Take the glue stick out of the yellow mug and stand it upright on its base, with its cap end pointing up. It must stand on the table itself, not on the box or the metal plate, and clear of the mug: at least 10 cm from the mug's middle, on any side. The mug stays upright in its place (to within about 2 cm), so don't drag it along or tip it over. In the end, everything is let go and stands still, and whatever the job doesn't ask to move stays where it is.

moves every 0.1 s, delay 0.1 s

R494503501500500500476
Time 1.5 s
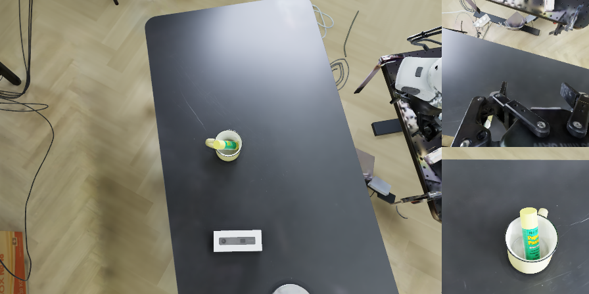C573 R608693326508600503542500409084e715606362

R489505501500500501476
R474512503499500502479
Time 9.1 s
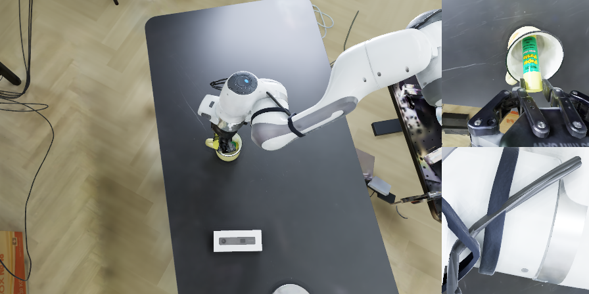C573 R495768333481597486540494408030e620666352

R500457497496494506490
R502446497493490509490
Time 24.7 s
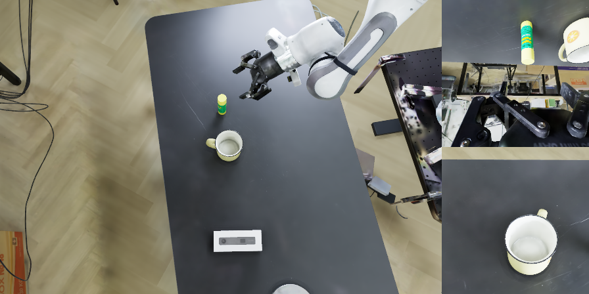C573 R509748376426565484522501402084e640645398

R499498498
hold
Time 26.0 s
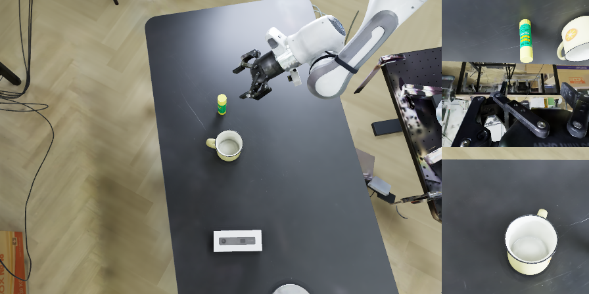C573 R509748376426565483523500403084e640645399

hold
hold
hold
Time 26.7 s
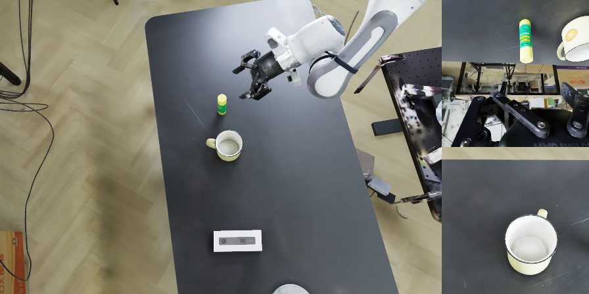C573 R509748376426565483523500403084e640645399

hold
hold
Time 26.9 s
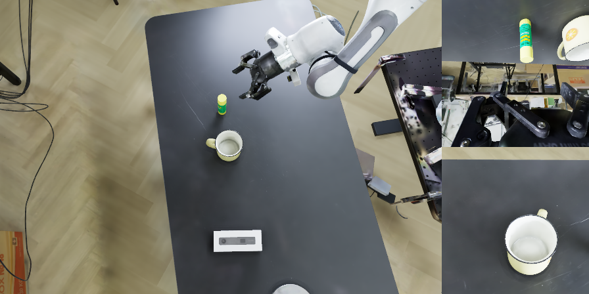C573 R509748376426565483523500403084e640645399

hold
hold
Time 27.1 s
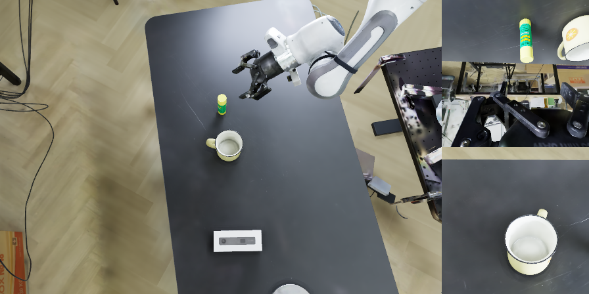C573 R508748376426565483523500403084e640646399

hold
hold
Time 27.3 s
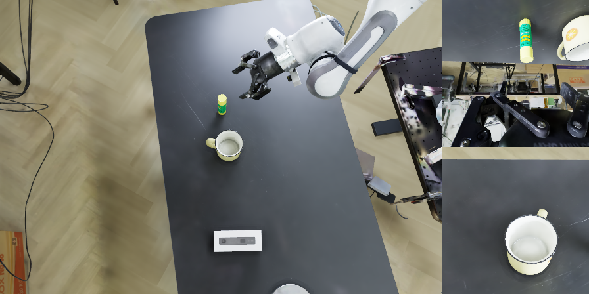C573 R508748376426565483523500403084e640646399

done
